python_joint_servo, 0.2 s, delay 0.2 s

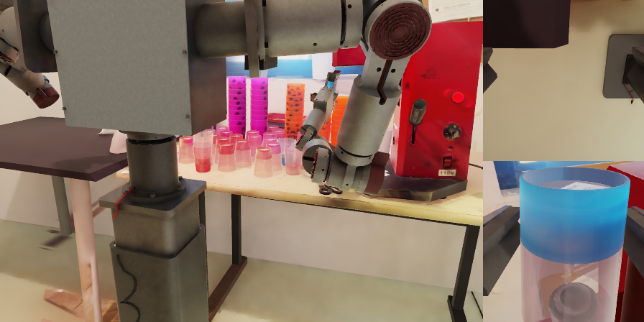R joints 114 -100 -79 -61 23 -33 -119, 625 -289 325, 93 -12 36, -37 -6 93, 61. L joints 36 47 -64 -114 -80 130 -69, 308 471 184, -3 1 -100, 0 -100 -1, 82. Camera -682 -428 456, 89 33 -30, 34 -94 -1
right.servo_j([1.998, -1.742, -1.377, -1.065, 0.401, -0.577, -2.070])
right.gripper.move(0.061)
left.servo_j([0.628, 0.826, -1.124, -1.984, -1.405, 2.276, -1.212])
left.gripper.move(0.082)

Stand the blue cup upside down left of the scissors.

right.servo_j([2.007, -1.746, -1.381, -1.048, 0.399, -0.592, -2.071])
right.gripper.move(0.054)
